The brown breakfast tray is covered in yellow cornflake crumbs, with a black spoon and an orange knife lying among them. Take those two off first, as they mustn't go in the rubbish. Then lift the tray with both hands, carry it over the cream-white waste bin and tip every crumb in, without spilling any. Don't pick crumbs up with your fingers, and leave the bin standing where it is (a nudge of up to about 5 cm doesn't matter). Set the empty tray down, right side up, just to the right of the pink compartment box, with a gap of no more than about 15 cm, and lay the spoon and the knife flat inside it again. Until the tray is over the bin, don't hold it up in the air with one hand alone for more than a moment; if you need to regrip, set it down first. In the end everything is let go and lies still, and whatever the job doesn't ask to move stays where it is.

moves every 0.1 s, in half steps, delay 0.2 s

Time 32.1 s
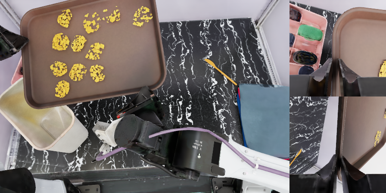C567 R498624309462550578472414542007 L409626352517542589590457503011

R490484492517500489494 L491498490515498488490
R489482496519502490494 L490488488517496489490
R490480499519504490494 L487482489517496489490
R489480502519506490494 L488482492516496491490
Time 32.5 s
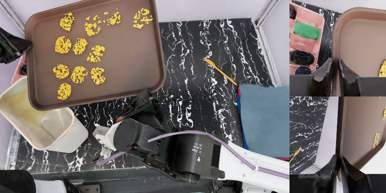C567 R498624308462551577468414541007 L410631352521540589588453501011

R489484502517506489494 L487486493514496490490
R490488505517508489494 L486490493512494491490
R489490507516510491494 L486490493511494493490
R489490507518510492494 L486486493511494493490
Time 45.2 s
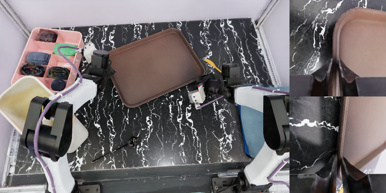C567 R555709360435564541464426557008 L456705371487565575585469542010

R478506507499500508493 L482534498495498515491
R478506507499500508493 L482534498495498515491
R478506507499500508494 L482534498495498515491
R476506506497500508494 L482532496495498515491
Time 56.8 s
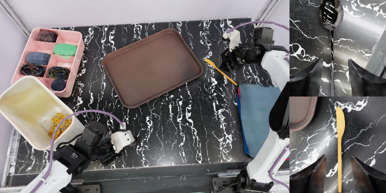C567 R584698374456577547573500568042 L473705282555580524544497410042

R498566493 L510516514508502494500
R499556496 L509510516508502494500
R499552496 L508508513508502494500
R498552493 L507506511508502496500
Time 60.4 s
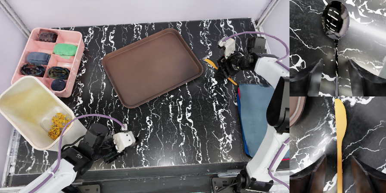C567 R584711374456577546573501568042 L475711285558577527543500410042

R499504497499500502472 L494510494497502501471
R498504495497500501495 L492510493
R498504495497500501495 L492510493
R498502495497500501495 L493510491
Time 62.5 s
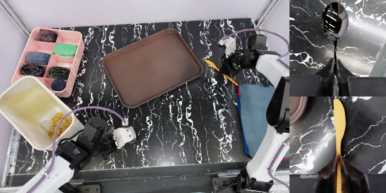C567 R585708372456579543573504568006 L476702288556579525542498409004

R443428535510504501495 L549468600506492494497
R441436540510506501495 L555460613512492491497
R440448542508508501495 L558456616514492490497
R438458542508508501495 L558456616514492490497
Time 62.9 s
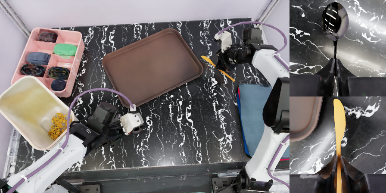C567 R579704375457580542573504568006 L479703296552582521544495410004

R436472541506510502495 L557458614512490490497
R438480537504510501495 L556458611512490490497
R436478541506510502495 L556460611510490489497
R436472543506512502495 L558462612510490489497
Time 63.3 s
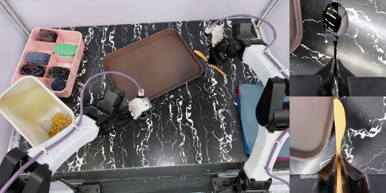C567 R569701380458580544575502567006 L487702311552582523546497411004

R436468543508512503495 L556462611510490491497
R434468542508512503495 L553464608508488490497
R435470540508510503495 L552466604507488492497
R435472538508510503495 L547468600505488491497
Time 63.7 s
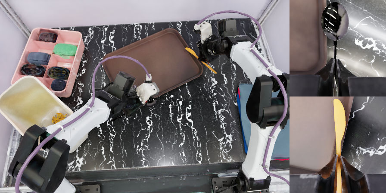C567 R559701384460580545577502564006 L494702326552581526548498412004

R435472538508510503495 L548470598505488493497
R434472536508512503495 L546470597505488493497
R434470536508512503495 L547470595505488493497
R432470535508512503495 L545470595505488493497
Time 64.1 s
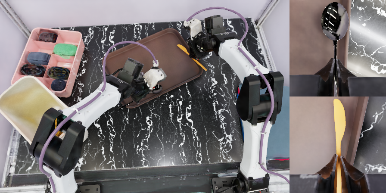C567 R550702389462580546579502562006 L501702340552581529550499414004

R432470535508512503495 L545470595505488493497
R433472533509512503495 L543472594505488493497
R453488524508510503495 L529486566503490492497
R474502514508508503495 L516500538502492494497
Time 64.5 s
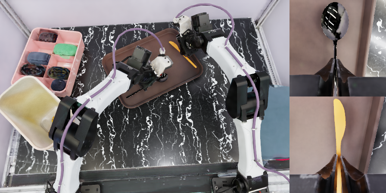C567 R539702393464580548581501559006 L507703354551580532553500415004

R492508512507506505495 L505508515500494494497
R498510516509506505495 L506508513503494492497
R498508518509504505495 L508508513505494493497
R497504520511504504495 L509508516505494493497
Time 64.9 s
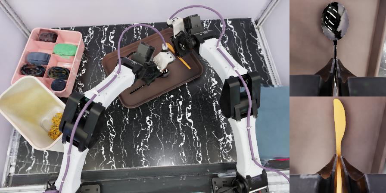C567 R535706393466581548582501557006 L509706358550580532554500416004

R497500520511502504495 L510500519505496491497
R498500518509502503495 L512494519505496491497
R500498513508502503495 L510496514505496493497
R499500510508502503495 L508496513503496492497
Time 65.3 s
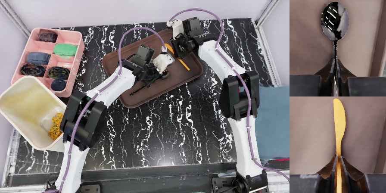C567 R535709394465580549582501557006 L509709358550580532555500416004

R500498511506502502521 L507496511503496492523
R501498509505502504521 L507496511502496494523
R500494506503502503518 L507494509502496494520
R502494507 L507492509500496494500
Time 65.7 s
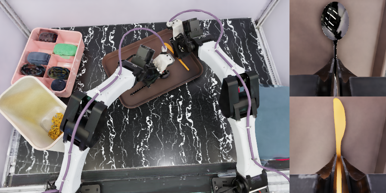C567 R534709394465579550582500557016 L509710359551579533555500416014

R502494507 L508492507500496494500
R502494507 L508492507502496494500
R502494507 L508492507
R503466503 L505464504
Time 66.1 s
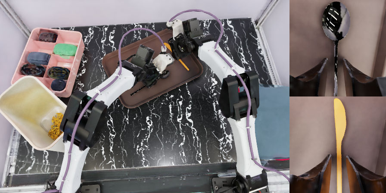C567 R534709394465579550582501557026 L509710359551579534556500417026

R503438499 L501438498
R506412483504502501524 L491412484501502498524
R511384468504500501524 L484382473503502499524
R518358451506500502518 L476356460506502496518
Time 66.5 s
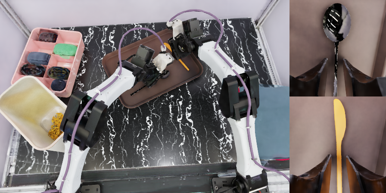C567 R534709394465579550582501557026 L510710359551579534557499418026

R512362466510500501500 L481362470508502494500
R514354462512500502500 L474362459508502494500
R509388480512500502500 L480404467505502498500
R510426478 L482442468
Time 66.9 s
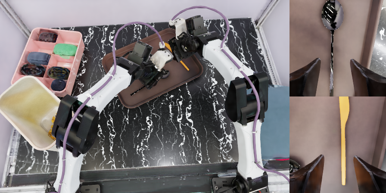C567 R536699388465580549583501556049 L507698356551579535557499418049

R505446487 L489462477
R503456491 L492470482
R505454493 L495468485
R503452497506500502500 L494466487
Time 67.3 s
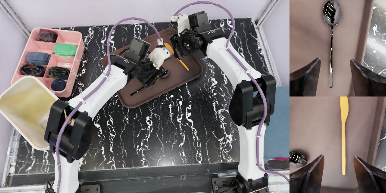C567 R537694386465580550583501556049 L506692354551579535557499418049

R503452499508500503500 L495464490
R502458501508500503500 L498466495505502498500
R499470502506500502500 L501474498
R499492502 L502492501
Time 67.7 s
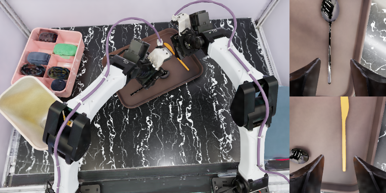C567 R537691385465580550583501556049 L505691352551579534557498418049

R499510502 L500508500
R500516500 L500514500
R499516502 L500514500
R499514502 L500512500
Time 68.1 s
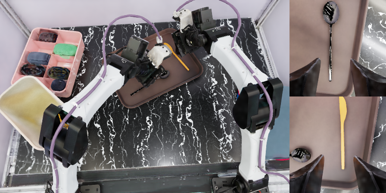C567 R537686386464577553583500556049 L505686352552577536557500418049

R499514502 L501510503
R499514502 L501510503
R499514502 L501510503
R499514502 L501510503
R499512502 L501508503
R499508502 L501508503
L501508503
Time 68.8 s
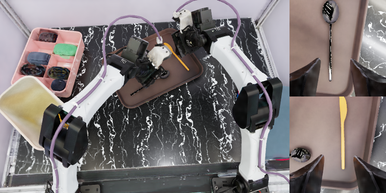C567 R537687385465578552583500556049 L505687352552578536557500418049

R499496502 L501508503
R499494502 L501504503
R499494502
R499494502 L501496503
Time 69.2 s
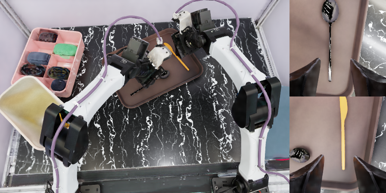C567 R537688385465578551583500556049 L505688352552578535557499418049

R499494502 L501494503
R499494502 L501494503
R499494502 L501494503
R499494502 L501494503
R499494502 L501496503
R499494502 L501496503
R499494502 L501496503
R499496502 L501496503
R499496502 L501496503
L501496503
L501496503
L501496503
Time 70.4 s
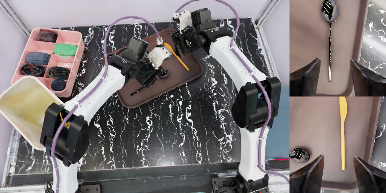C567 R537688386465578552583500556049 L505688352552578535557499418049

done
